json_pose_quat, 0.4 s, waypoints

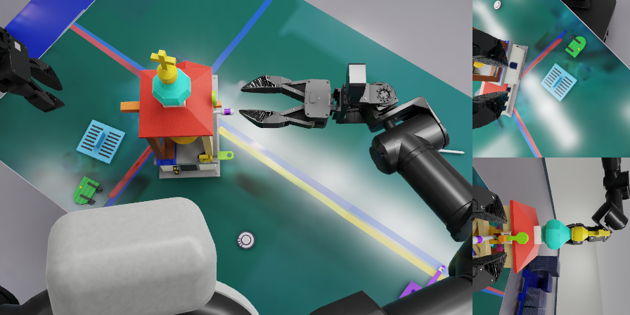R 446 -106 287, 2 100 -7, 100 -2 -1, 42. L 442 269 269, 3 -29 -96, 95 31 -6, 34. Camera 78 -111 1114, 29 2 -96, 6 -100 0
{"right": {"position": [0.446, -0.106, 0.287], "rotation": [0.480, -0.523, -0.510, -0.486], "gripper": 0.042}, "left": {"position": [0.442, 0.269, 0.269], "rotation": [0.097, 0.578, 0.803, -0.109], "gripper": 0.034}}

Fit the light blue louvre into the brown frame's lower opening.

{"right": {"position": [0.447, -0.229, 0.292], "rotation": [0.352, -0.616, -0.605, -0.361]}, "left": {"position": [0.449, 0.253, 0.181], "rotation": [-0.005, 0.405, 0.913, -0.051], "gripper": 0.032}}
